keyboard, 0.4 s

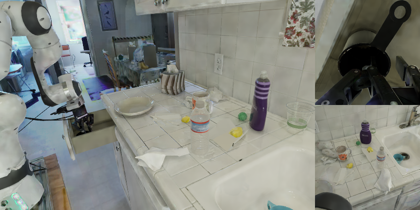R -453 581 985, 17 98 -12, 56 0 83, 35. Camera 460, -3 41 91, 100 8 0

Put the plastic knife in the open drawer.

> a2 r32 w2 x1
